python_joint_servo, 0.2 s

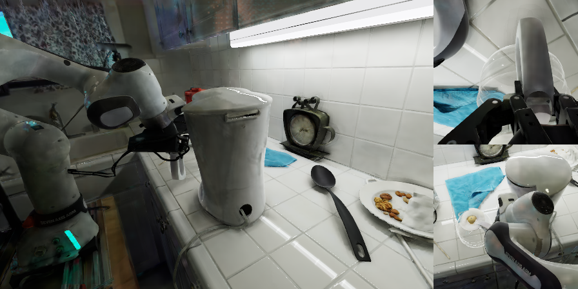R joints 24 -50 -55 -168 -19 144 -56, 362 -51 112, 32 38 -87, -75 66 1, 30. Camera 159 -707 403, 45 81 -37, 85 -52 -10
arm.servo_j([0.416, -0.875, -0.968, -2.939, -0.335, 2.519, -0.969])
arm.gripper.move(0.030)

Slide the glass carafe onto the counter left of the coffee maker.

arm.servo_j([0.417, -0.883, -0.967, -2.953, -0.340, 2.534, -0.955])
arm.gripper.move(0.000)
